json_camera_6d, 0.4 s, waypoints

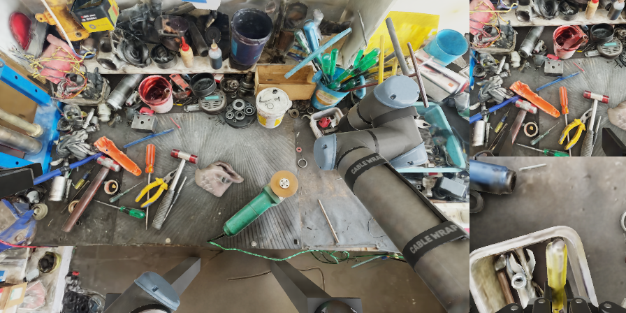R 339 -60 779, -3 25 97, -100 5 -4, 14. L -368 19 380, 3 -22 97, 100 1 -3, 88. Camera 795, -1 -28 -96
{"right": {"position": [0.339, -0.060, 0.779], "rotation": [0.062, 0.967, -0.249, -0.998, 0.054, -0.040], "gripper": 0.014}, "left": {"position": [-0.368, 0.019, 0.380], "rotation": [0.006, -0.975, -0.223, 1.000, 0.012, -0.027], "gripper": 0.088}}

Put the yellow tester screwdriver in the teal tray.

{"right": {"position": [0.346, -0.044, 0.739], "rotation": [0.064, 0.990, -0.127, -0.998, 0.061, -0.027], "gripper": 0.000}, "left": {"position": [-0.368, 0.019, 0.380], "rotation": [0.006, -0.975, -0.223, 1.000, 0.012, -0.027], "gripper": 0.088}}
